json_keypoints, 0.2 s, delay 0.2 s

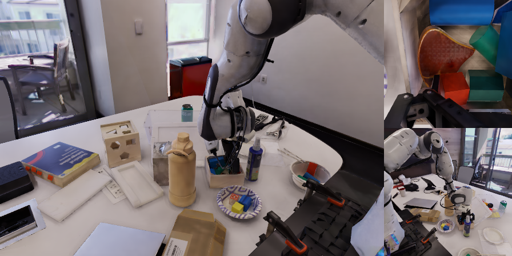R 513 -141 27, -6 -8 -99, 81 -58 0, 82. Camera 35 516 639, 65 -60 -47, -67 -75 2
{"arm": {"points": [520.1, -130.9, 146.1, 471.1, -111.1, 27.0, 554.0, -170.5, 26.6]}}

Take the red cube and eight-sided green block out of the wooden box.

{"arm": {"points": [519.9, -129.4, 148.2, 483.5, -119.6, 29.0, 540.3, -160.3, 28.8]}}
